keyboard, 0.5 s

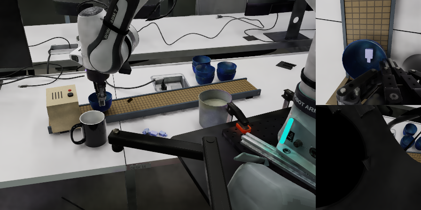R -202 573 913, -3 99 15, 30 15 -94, 4. Camera 667, 0 54 84, 100 0 0

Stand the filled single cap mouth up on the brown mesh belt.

> r1 x4
